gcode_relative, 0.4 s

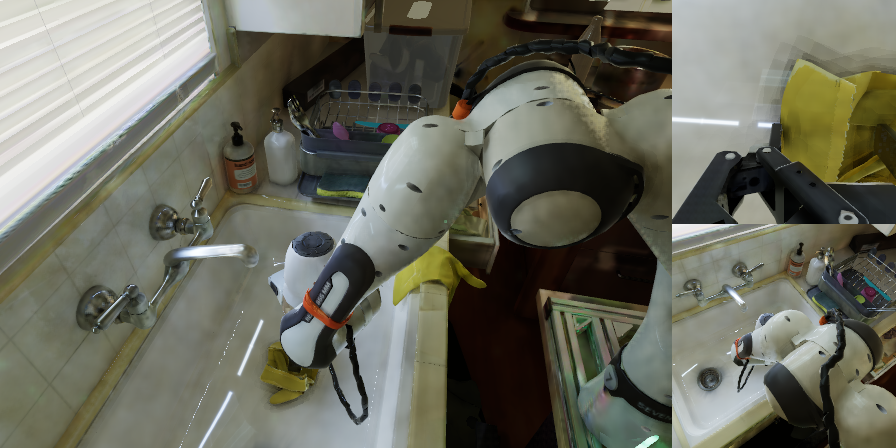R 587 -41 16, 12 -1 -99, -10 99 -2, 70. Camera 391 433 828, 18 -73 -66, -97 -24 0

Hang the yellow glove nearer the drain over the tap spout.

G91 G1 X-0.4 Y0.2 Z-0.2
